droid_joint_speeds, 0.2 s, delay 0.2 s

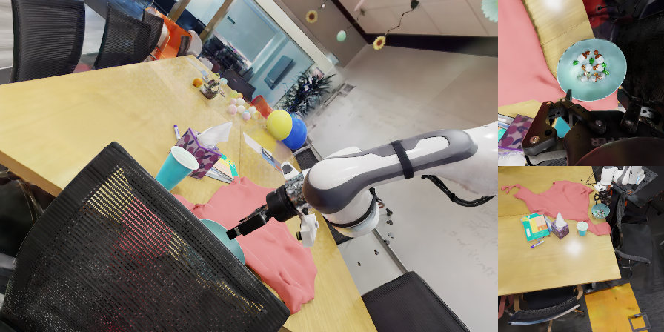R joints 2 17 7 -142 23 171 -47, 521 73 127, 21 13 -97, -52 85 0, 88. Camera 178 600 453, 62 -73 -28, -43 -62 66

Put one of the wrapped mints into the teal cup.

[0.57, 0.22, -0.65, 0.22, -0.83, -0.40, 0.29, 0.30]
